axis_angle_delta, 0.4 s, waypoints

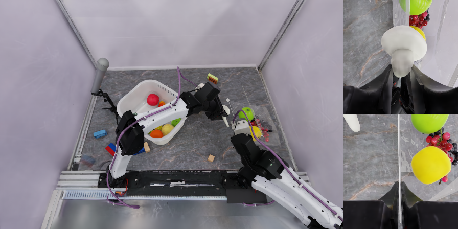R 172 -290 122, 82 -15 -55, 9 -92 38, 2. L 267 -204 179, 27 -68 -68, 7 -69 72, 23. Camera -112 15 853, 50 3 -87, 1 -100 -3

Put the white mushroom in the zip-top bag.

right position: 0.1 0.0 0.1; rotation: 0.84 0.18 -0.51 0.2; gripper: 0.0
left position: -0.1 -1.9 3.6; rotation: -0.78 -0.25 0.57 9.1; gripper: 0.0
